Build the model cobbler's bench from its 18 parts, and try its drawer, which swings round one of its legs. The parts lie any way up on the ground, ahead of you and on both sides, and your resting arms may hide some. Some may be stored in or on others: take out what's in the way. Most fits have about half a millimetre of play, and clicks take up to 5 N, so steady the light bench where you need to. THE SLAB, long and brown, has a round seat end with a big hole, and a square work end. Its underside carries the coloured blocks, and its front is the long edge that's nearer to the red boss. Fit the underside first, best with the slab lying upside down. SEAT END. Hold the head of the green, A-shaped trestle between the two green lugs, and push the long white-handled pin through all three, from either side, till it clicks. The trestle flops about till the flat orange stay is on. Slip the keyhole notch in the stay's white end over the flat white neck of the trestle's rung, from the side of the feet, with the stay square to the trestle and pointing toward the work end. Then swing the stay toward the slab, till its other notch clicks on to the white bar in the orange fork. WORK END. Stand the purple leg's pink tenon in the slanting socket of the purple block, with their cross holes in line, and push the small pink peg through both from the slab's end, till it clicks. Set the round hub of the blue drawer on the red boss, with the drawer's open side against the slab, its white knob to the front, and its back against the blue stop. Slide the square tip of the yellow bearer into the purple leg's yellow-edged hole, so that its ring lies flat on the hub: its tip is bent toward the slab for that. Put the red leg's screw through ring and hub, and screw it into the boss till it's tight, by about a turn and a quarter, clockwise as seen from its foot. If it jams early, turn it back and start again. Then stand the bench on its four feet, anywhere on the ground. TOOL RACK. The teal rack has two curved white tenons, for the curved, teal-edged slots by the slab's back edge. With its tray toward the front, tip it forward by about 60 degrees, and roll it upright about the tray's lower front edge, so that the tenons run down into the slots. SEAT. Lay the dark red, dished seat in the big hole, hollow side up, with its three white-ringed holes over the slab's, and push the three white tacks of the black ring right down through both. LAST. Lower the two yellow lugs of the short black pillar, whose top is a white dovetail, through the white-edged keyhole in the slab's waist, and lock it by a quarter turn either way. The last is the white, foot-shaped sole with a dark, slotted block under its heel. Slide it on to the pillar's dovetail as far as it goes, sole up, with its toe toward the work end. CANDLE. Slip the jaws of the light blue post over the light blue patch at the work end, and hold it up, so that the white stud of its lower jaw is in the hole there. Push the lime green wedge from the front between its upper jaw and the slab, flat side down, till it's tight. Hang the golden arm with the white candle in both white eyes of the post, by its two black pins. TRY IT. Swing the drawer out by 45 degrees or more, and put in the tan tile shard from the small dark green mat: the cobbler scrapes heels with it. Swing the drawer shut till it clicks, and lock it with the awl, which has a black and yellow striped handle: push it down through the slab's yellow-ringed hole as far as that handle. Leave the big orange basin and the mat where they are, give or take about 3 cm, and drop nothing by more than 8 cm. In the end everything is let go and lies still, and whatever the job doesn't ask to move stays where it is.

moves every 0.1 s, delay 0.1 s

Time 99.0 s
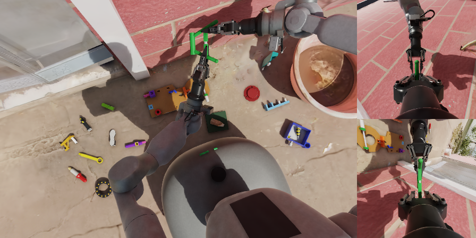C587 R524686336413548512451419467031e643598275 L528688324519453586548581534012e461670208

R492504500
R492503501
R491502501
R491503501
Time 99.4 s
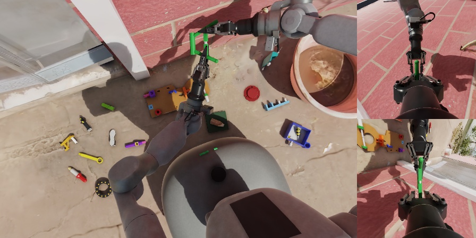C587 R522687337413548512451419467031e641599276 L528688324519453586548581534012e461670208

R494502500
R497500499500500500469e501504500
R498499500500500500469
R499499499500500500479
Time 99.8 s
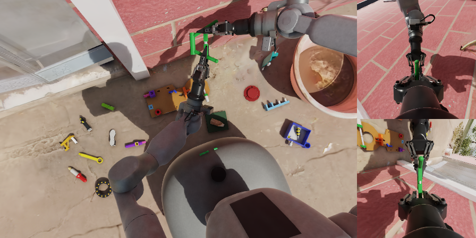C587 R520688337413548512451419467012e640600276 L528688324519453586548581534012e461670208

R499499499500500500489
R499499499500500500489
R499500499500500500489
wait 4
L500500500500500500514
L500500500500500500512
L500500500500500500510
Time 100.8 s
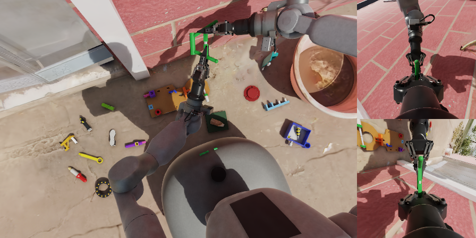C587 R520688337413548512451419467012e640600276 L528688324519453586548581534021e461670208

hold
hold
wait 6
R511503498499499493490
R522506495498499485490
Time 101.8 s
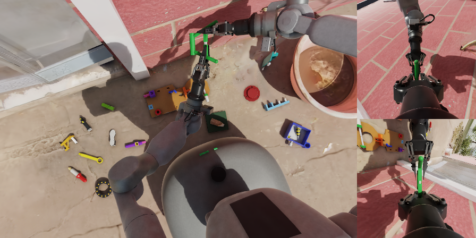C587 R521689336414550512449420467012e640599276 L528688324519453586548581534023e461670208

R524511493498499483490
R525522490497499482490
R524535488497499481490 L497500501
R523543486497498481490 L493497503
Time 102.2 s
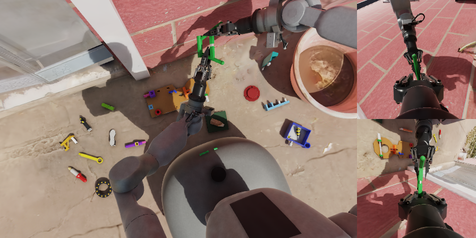C587 R527691335427568510433433469014e639592276 L530690323520454587548582532025e461670208

R520540485497498484487 L492494504
R519545482497498485485 L492490505502498499500
R519552479496498484484 L491488505503498499500
R521556477496498483482 L491487505503498499500
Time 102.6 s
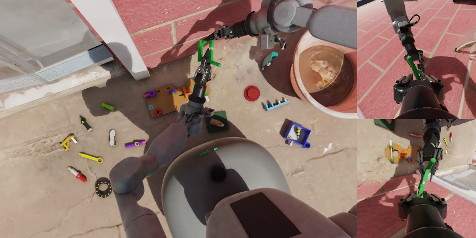C587 R528699334436577509425441469019e634591278 L530693323521456587548583530026e461671207

R522561475495498483482 L492482506504498499500
R523566471495498483481 L493477506505498498500
R524572467494497483480e479522509 L495472506506499497506
R525563467494497486479e487521506 L495469507507499497500
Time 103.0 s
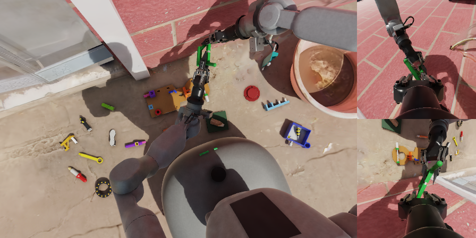C587 R527710333447585509417452470024e627592281 L530698321522460589546585526030e461671207

R500500500500500500477 L490461510509497496490
R500500500500500500479 L490465510508497497495
R505494501500500500479 L487458513509496497500
R508499501500500498480 L490467511507497497500
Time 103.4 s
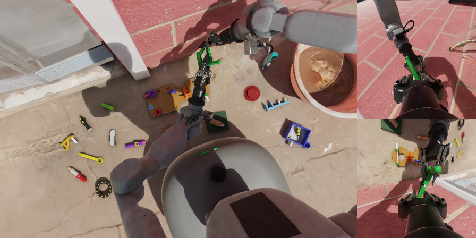C587 R524706334445583510419450470020e625593282 L529694323521457588547583530027e462671207

R513513494498500496480 L494481505504499498500
R513515493498499496481 L494483504504499498500
R513515493499499496490 L494483504504499499506
R513515493499499496490 L494483504504498499500
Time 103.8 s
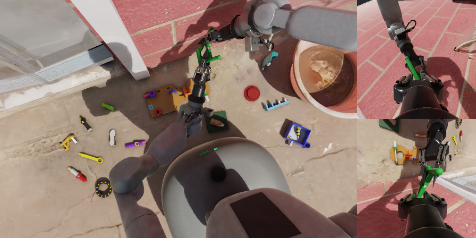C587 R524706334445583509419450470020e625592281 L530693323521456588548583530027e461671208

R513515493499500496490 L494485504503499499500
R515517492498500496490 L496488503503499499500
R516518492498499495490 L497488503503499499500
R517519492498499495490 L497490503
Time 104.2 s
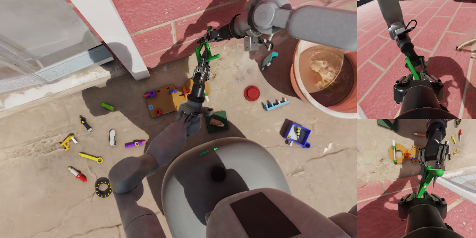C587 R523705334445583510419449470020e625592281 L529691323520455587548582531027e461670208

R517519492498499495490 L497491502
R517519492498499495490 L497491502
R517520492499499495490 L497492502
R517520492499500495490 L497492502
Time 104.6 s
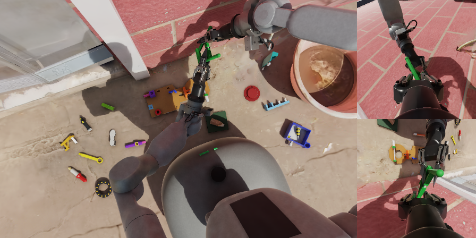C587 R523704334444583509419449470020e626592281 L529691323520455587548582532027e461670208

R516516493499500497490 L497492502
R515512493498499500490 L497492502
R515508494499499503490 L498494502
R515507495499500505490 L498497502
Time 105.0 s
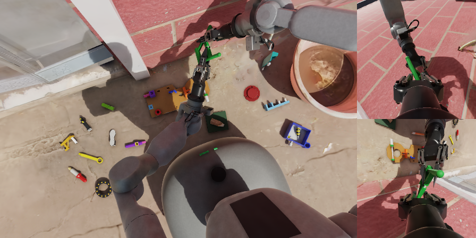C587 R522702335439579510423444469020e628593281 L529689324519453586548581533027e461670208

R513505495499500506490 L497500501
R512503497499500507490 L497502501
R511500498500500508490 L496505501
R510499499500501509490 L496508501
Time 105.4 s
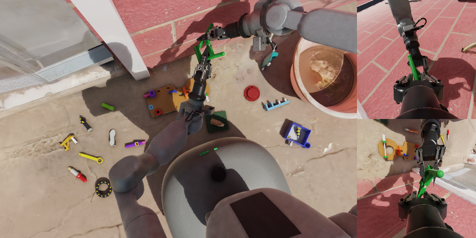C587 R521697334428569510432434468020e634595279 L530686324519451585549580535026e461670209

R509497500499501509490 L495510501
R508495501500501509490 L495513501497499501500
R507495502500501508490 L494514502496499501500
R507495502500501508490 L494516501496499501500
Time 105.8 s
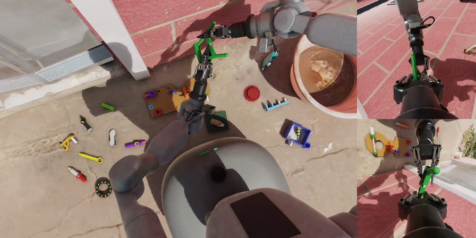C587 R521693334419558511442425468018e638598277 L530684324519450584550579536025e462670209

R507498502500500506490 L494517501496499502500
R507500503500501504484 L495517500496499502500
R507504502500501501486 L498514499497500501500
R508506502500501499487 L500512498
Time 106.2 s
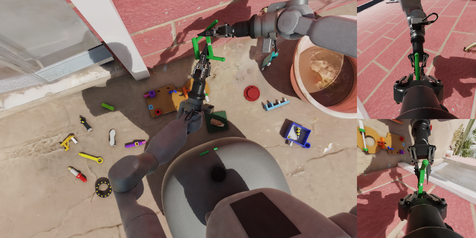C587 R520689335414549510450420467013e641600276 L528686325518451585549580535024e461670209

R507506502500501498488 L501509498
R507506502500501498489 L502508498
R507506502 L502506498
R506505503 L502505498
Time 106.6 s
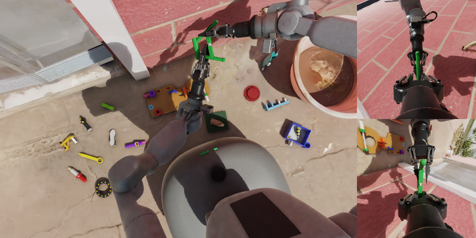C587 R521690335414550511450420467012e641600276 L527687325518452586549580534024e461670209

R505504502 L502503498
R504503503 L502502499
R503502503
R503502503
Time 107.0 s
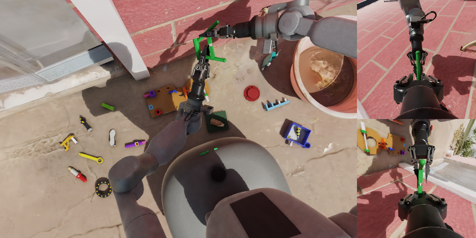C587 R522691334414550511449420468012e641601276 L528688324519453586549581533024e461670208

R503502503
R502501502
R502501502
R502501502
R502501502
R502501502
R502501502
R502501502
R502501502
R502501502
R502501502 L500500498500500500514
R502501502 L500501497500500500513
R501500502 L498505489500500500512
L498509482
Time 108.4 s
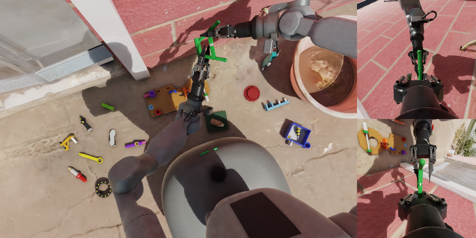C587 R523691335415551511448421468012e641601276 L527689323519453586549581534037e461671207

L498512478e498510479
R498498500 L499511480e499511478
R498498499 L498508485
R497498498 L500502492
